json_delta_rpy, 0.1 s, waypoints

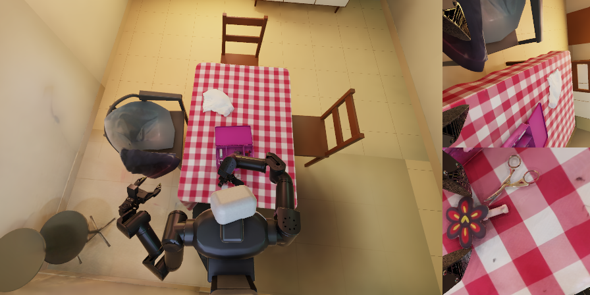R 300 3 9, 0 0 -100, -82 58 0, 76. L 273 442 204, 75 -32 -57, -38 -92 1, 92. Camera 74 45 1368, 33 -1 -94, -1 -100 1

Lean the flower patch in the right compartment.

{"right": {"position": {"x": 3.2, "y": 0.1, "z": 30.8}, "rotation": {"roll": 0.2, "pitch": -0.1, "yaw": 0.1}, "grip": 0.63}}
